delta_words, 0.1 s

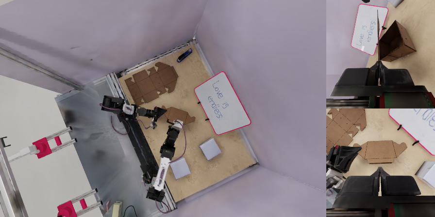R 82 1294 -9, 27 65 71, 93 0 -36, 0. L 17 1379 100, 98 15 -14, -20 85 -49, 2. Camera 1490, 0 100 9, 100 0 0

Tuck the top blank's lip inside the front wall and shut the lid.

R right 7 down 9 away 14 ccw 1 L close 2
